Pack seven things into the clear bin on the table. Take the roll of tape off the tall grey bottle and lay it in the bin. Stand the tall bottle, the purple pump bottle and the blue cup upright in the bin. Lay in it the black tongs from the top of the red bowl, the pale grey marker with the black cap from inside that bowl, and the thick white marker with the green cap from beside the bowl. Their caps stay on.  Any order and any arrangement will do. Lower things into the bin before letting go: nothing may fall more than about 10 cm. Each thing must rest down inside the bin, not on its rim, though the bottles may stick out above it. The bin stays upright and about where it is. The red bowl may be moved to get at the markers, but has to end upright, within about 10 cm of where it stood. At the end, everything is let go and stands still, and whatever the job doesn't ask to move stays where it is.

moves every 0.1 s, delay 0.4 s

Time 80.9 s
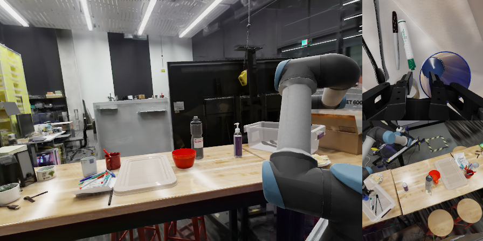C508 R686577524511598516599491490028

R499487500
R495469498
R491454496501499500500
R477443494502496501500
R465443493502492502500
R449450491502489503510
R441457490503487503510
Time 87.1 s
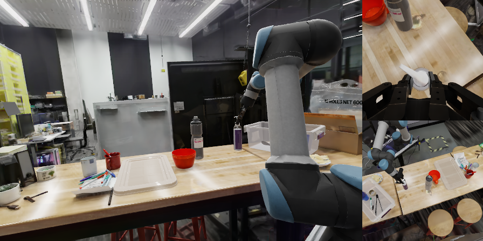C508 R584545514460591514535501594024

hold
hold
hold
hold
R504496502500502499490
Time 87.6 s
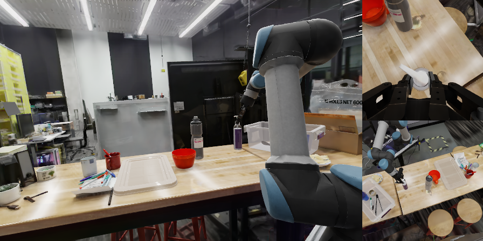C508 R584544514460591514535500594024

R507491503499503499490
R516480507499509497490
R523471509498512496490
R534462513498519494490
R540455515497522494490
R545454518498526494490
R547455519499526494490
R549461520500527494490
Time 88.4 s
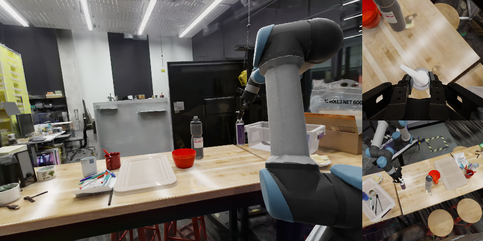C508 R589535517466592517545500589024

R551464521501527494490
R553472522502529495490
R554478522503530496490
R555492521504532498490
R555501521506533499490
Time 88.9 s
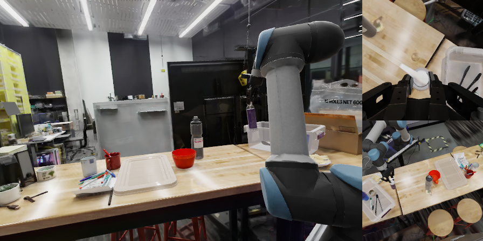C508 R609514525484595526576495565024

R553519518506534501490
R550531516507534502490
R540551509505532505490
R531562504505529507490
R521572499503524508490
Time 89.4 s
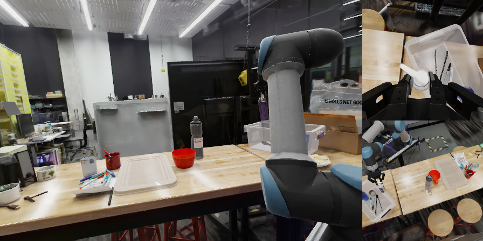C508 R632506534503593536597488522024

R516574497502521507490
R510568497500513504490
R507562498500507503490
R505549499
R504541499
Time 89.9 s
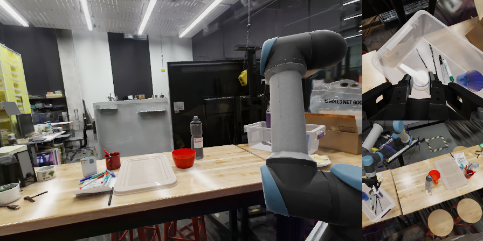C508 R646528537513590541597496476024

R503530499
R503525499
R503516499
R503511499
R502507499
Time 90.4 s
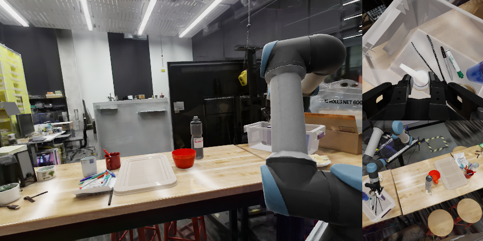C508 R647548536514590540595500468024

R502507499
R502505499
R502503499
R501502499
hold
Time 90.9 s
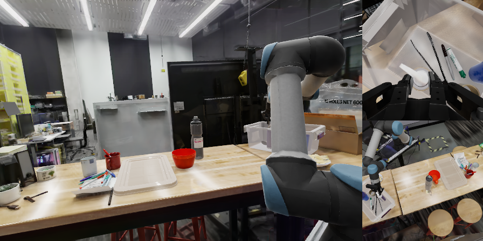C508 R647553536514591540595500468024

hold
hold
hold
R500500500500500500526
R500499500500500500526
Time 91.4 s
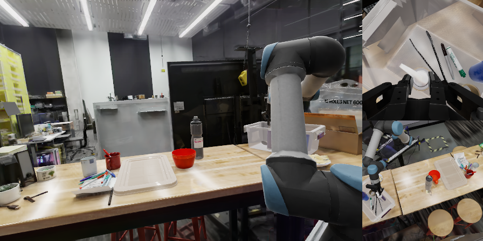C508 R648554536514591540595500467024

R500499500500500500526
R500499500500500500519
R500499500500500500506
hold
hold
hold
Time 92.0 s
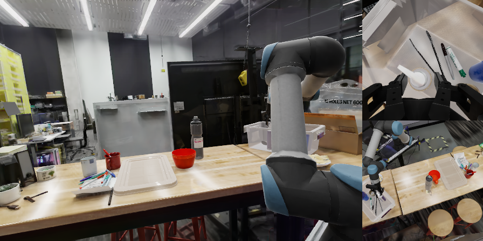C508 R648554536514591540595500467047

hold
R499494497
R497489493
R493476483
R489467474
R476459467500498500500
R464458465501497500500
R448464467501494500510
R439469470502493501510
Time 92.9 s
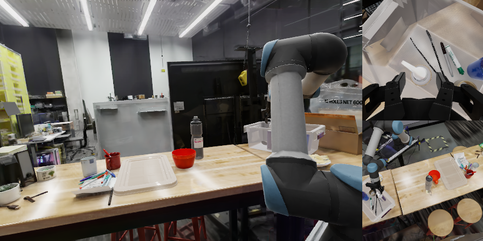C508 R646549532514591540595500467050

R431478476502491501516
R428483479502491501507
R426489483502490501512
R425490485503490501506
R424492486503490501509
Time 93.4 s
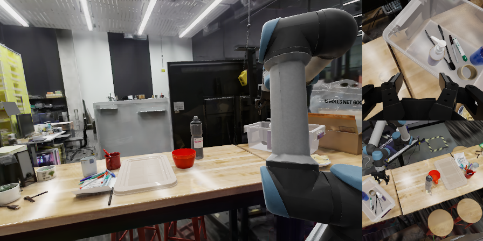C508 R627533518511590542597501474060

R424493486503490500500
R424495487503490500507
R424495488504490500500
R424497489504490501506
R424498489504490500500
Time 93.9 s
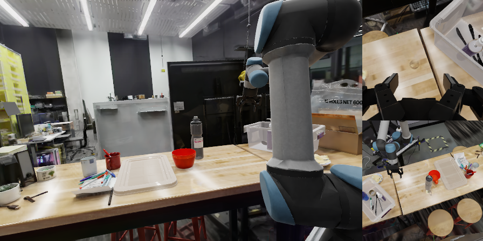C508 R595528512503589546599502489074

R424501490504490500505
R424503492504491499500
R427506494504491499500
R429508495504492499500
R440508497503493500500
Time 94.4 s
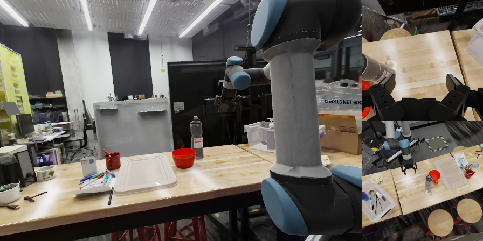C508 R561526507495586551600502505082

R450507498502494500500
R467505499501496500500
R477504499501497499500
R489502500
R494501500
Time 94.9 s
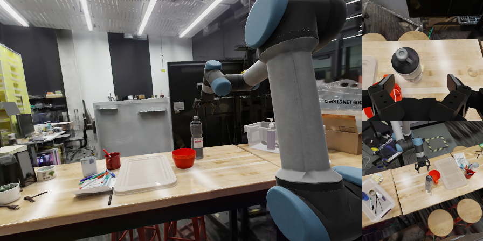C508 R531528505490583555598501518084

R497500500
R498501500
R498501500
hold
hold
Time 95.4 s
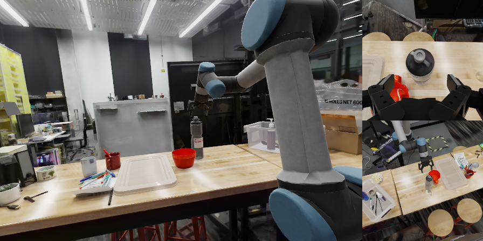C508 R524529505489582556598499521084

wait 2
R499504503
R498509505
R496520513
R495528519
R495533522
R495531521
R496525518
R497521515
R499514510
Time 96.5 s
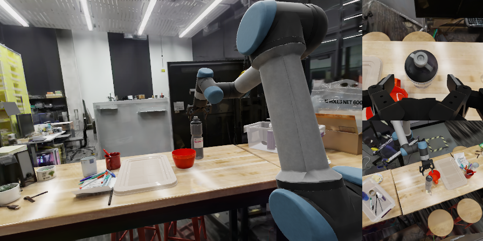C508 R522537510489582556598499521084

R499510508
R500504505501500500460
R501501503501500500460
R501499501500500500460
R501499500500500500460
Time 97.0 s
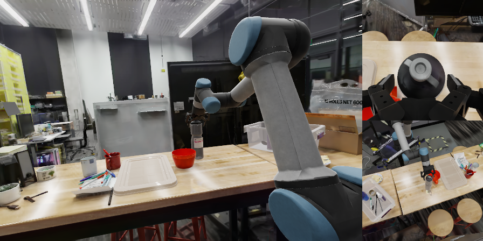C508 R521547517489582555598499521084

R501496500500500500460
R501493500500500500460
R501483500
R501474500
R501470501
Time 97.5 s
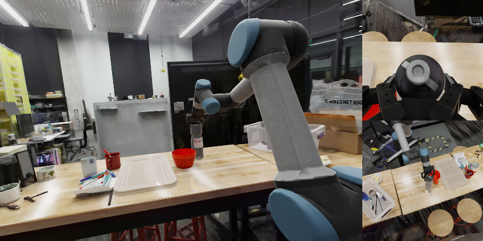C508 R520548518488582556598499521069

R501471501
R501478501
R501482500
R501489500
R501492500
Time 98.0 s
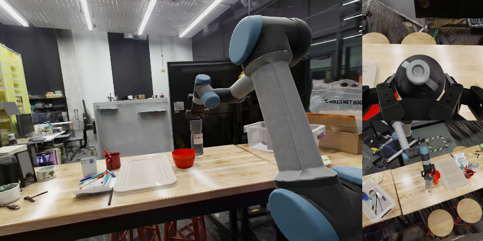C508 R520541518489583555598499521069

R501494500
R501494500
R501495500
R501495500
R501496500
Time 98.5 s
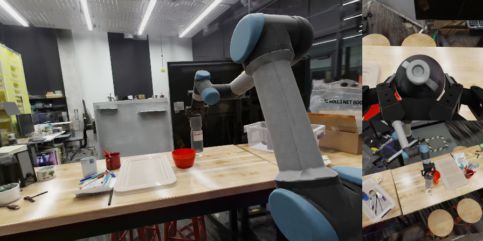C508 R520537518489583555598499521069

R501497500
hold
hold
hold
hold
R505497503
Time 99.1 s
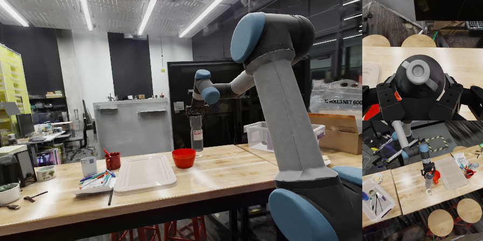C508 R521536518488582556598499521069

R510494505500500499490
R525486510500501496490
R535480514500501494490
R551472520500501492490
R557469524500501491490
R563467526501502491490
R563468526501502491490
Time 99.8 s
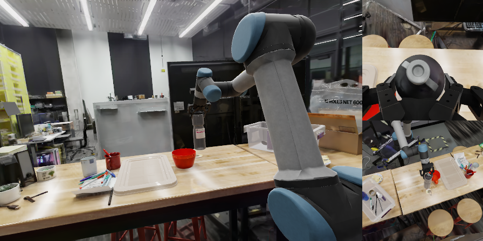C508 R526533520491583556598497521069

R564471526500502491490
R564472526500502491490
R564474526500503491490
R564476527500503491490
R565478527500503492490
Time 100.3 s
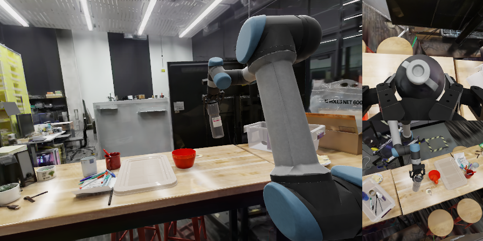C508 R552518530503582557597484518069

R566480528500503493490
R568485527501504495490
R569490528501505496490
R570500527501507500490
R570507527502508502490
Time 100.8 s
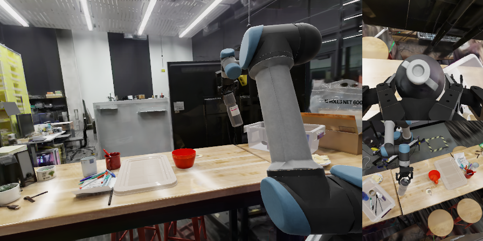C508 R581504542516581557595471514069

R566522523502509508490
R563532520503510511490
R554548514502512515490
R549556509502513515490
R535567500501511516490
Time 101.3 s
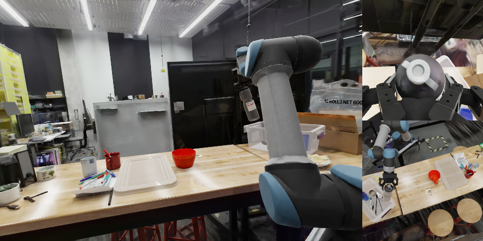C508 R612500553523578558595469504069

R525571494500510515490
R513568493499507512490
R509558494499505508490
R504547497499502504490
R502540498
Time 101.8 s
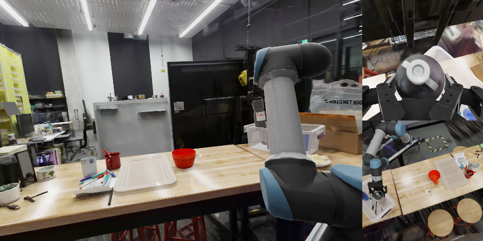C508 R634521557516580557599490486069

R500530500
R500525500
R500517500
R499512500
R499508500
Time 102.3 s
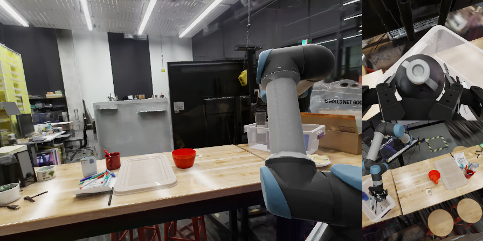C508 R638541555511582557598499481069

R499508500
R500508500
R499508500
R499506500
R500503500
hold
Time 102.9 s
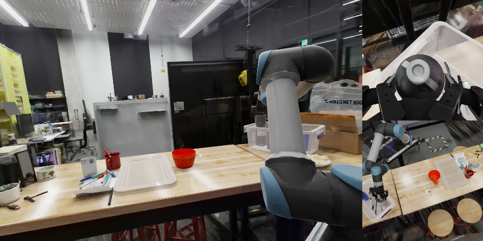C508 R638544555511582557598499481069

hold
hold
hold
R500500500500500500516
R500500500500500500516
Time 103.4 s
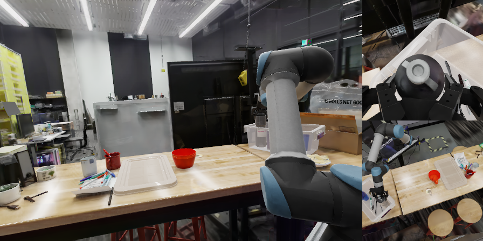C508 R638546555511582556598500481069

R499494498500500500516
R499489496500500500513
R498474491
R497462487
R496449479
R496444474
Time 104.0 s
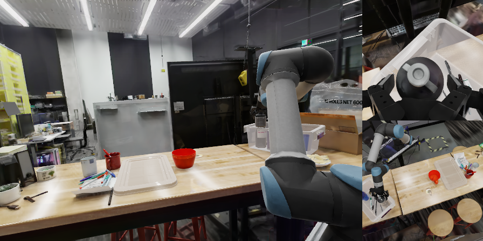C508 R638545555511582556598500481084

R497449474
R497457477
R498472484
R499480488
R500490494
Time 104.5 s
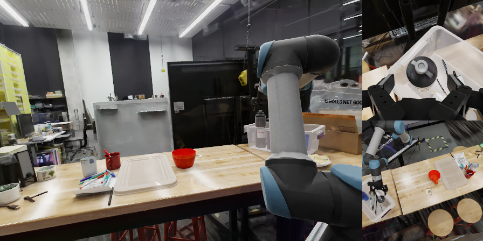C508 R636528547511582555598500481085

R500493496
R501496498
R501496498
R501497498
R500498499
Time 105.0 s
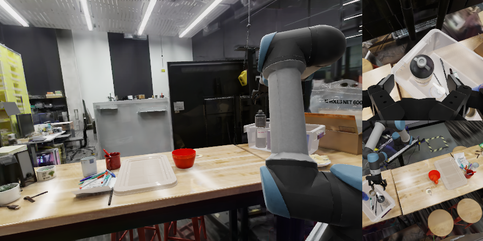C508 R635519542511582556598500481085

hold
hold
hold
hold
hold
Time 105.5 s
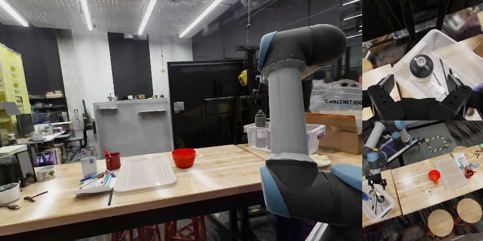C508 R635518541511582556598500481085

hold
hold
hold
hold
hold
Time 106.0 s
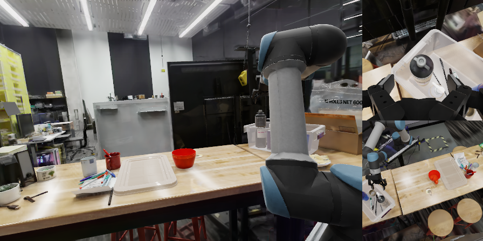C508 R635518541511582556598500481085

hold
hold
hold
hold
hold
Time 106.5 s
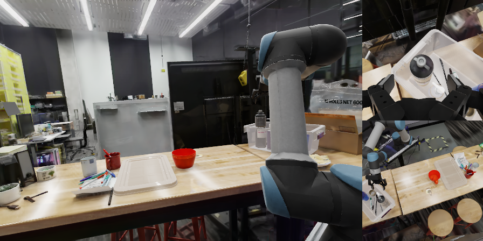C508 R635518541511582556598500481085

done
